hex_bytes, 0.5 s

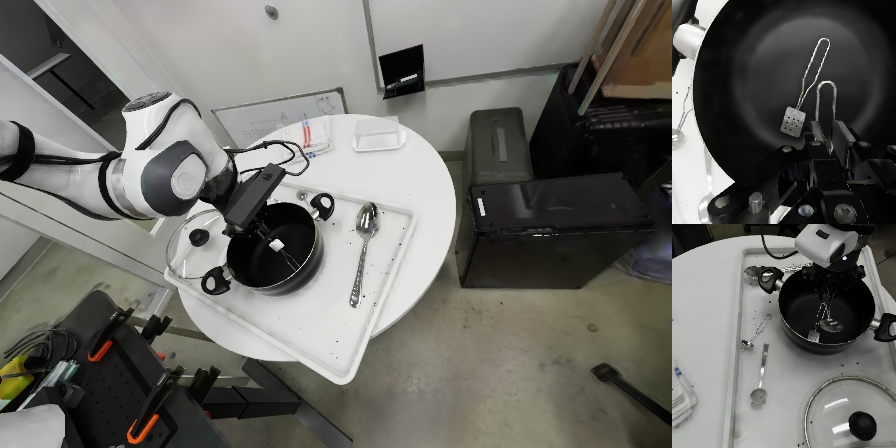R -310 464 334, -2 100 -2, -48 -3 -87, 15. Camera 604, -22 80 56, 97 26 0

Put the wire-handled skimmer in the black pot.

8A78EEA857F87FB8A5FFF
